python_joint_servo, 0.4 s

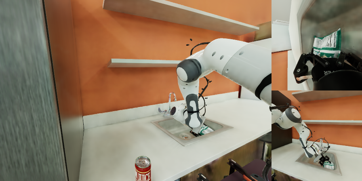R joints 7 57 -30 -104 -59 144 43, 532 -357 46, -12 -81 -58, -2 59 -81, 88. Camera -49 456 513, 92 -37 -13, -38 -93 -4
arm.servo_j([0.130, 0.989, -0.523, -1.823, -1.025, 2.512, 0.750])
arm.gripper.move(0.088)

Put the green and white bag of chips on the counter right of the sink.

arm.servo_j([0.125, 0.917, -0.547, -1.855, -1.039, 2.518, 0.702])
